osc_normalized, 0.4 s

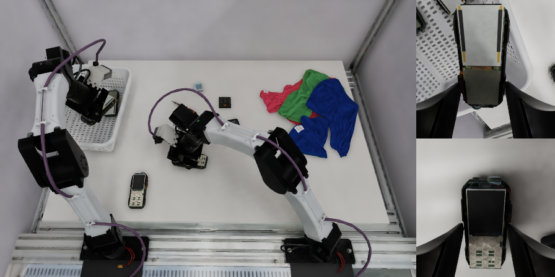R 296 97 26, 4 41 -91, 99 -16 -3, 56. L 384 402 170, 32 -16 -93, -52 -86 -3, 55. Camera -171 11 964, 50 2 -86, 1 -100 -1

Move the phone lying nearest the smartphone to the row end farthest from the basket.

[-0.208, -0.676, 0.067, 0.052, -0.053, -0.684, 0.06, -0.065, -0.665, -0.066, -0.052, -0.027, -0.710, 0.06]
